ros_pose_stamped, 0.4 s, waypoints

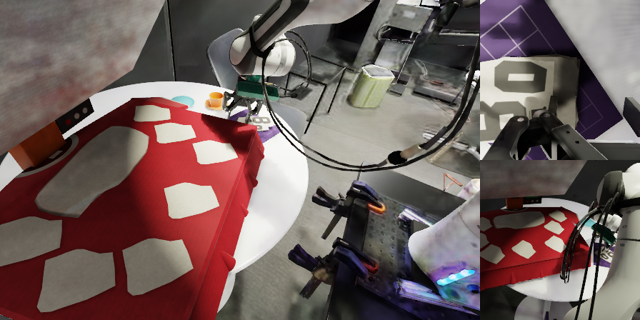R 651 -222 27, 13 11 -98, 77 61 17, 66. Camera 327 446 526, 29 -67 -69, -87 -48 10
pose: {position: {x: 0.6509, y: -0.2217, z: 0.0267}, orientation: {x: 0.432, y: 0.897, z: 0.079, w: 0.035}}
gripper: {position: 0.0661}

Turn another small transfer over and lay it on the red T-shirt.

pose: {position: {x: 0.6263, y: -0.2423, z: 0.0373}, orientation: {x: 0.270, y: 0.960, z: 0.062, w: 0.028}}
gripper: {position: 0.0721}
